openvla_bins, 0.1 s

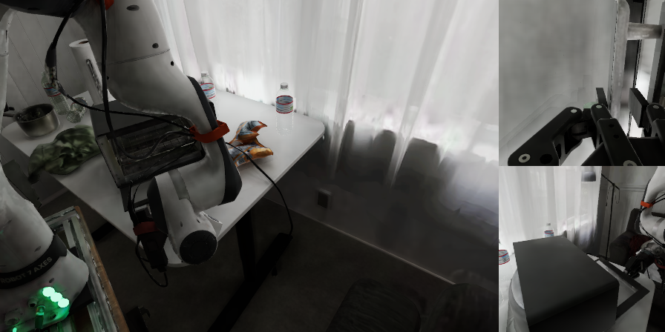R -214 105 861, -37 -12 92, -28 -93 -23, 29. Camera 653, -7 -77 -63

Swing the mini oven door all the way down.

132 131 120 128 128 128 87
